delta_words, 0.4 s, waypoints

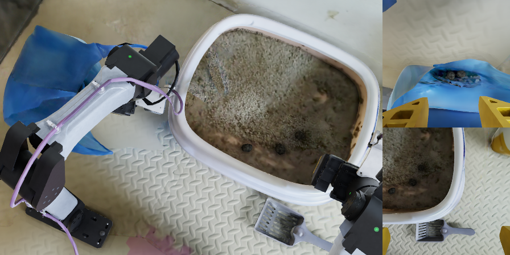R 290 833 130, 18 89 42, 91 1 -41, 93. L -166 1005 348, -36 91 20, -18 15 -97, 39. Camera 1136, 0 97 26, 100 0 0

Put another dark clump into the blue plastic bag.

R right 0 L right 162 up 49 near 34 tipnear 3 ccw 5 tipright 24 open 1
